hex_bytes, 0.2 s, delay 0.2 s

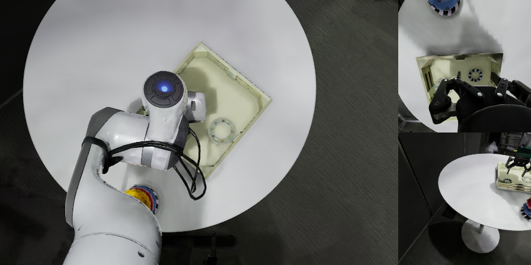R -83 877 133, -6 100 -2, -72 -3 69, 88. Camera 963, 0 99 12, 100 0 0

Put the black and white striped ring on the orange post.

7D881981680A7F27FD001
